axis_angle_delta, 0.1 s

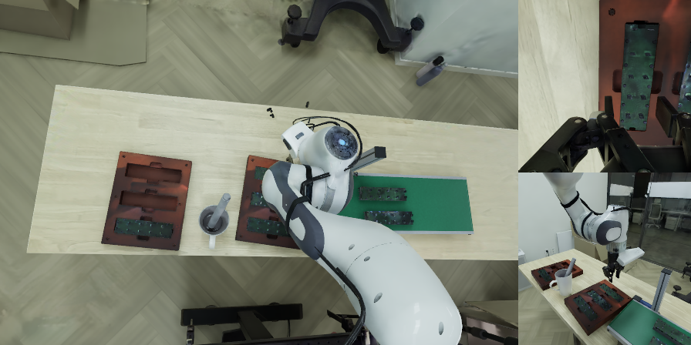R 651 -53 123, 7 2 -100, -99 15 -7, 46. Camera 454 204 1004, 20 -18 -96, -3 -98 18

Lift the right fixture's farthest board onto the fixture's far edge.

position: 1.1 0.1 -1.8; rotation: -0.55 0.78 -0.29 2.1; gripper: 4.7
